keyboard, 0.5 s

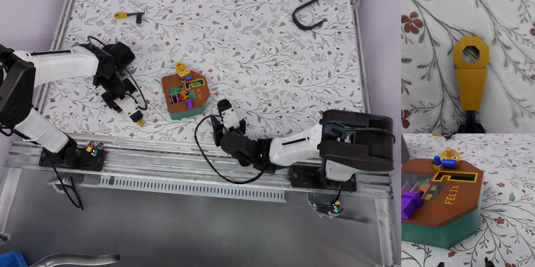R 57 788 315, -43 37 83, 90 4 44, 32. L -237 838 363, 19 97 -18, -79 4 -61, 7. Camera 854, 0 95 31, 100 -1 0

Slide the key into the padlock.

L> d4 r41 w5 q1 x7
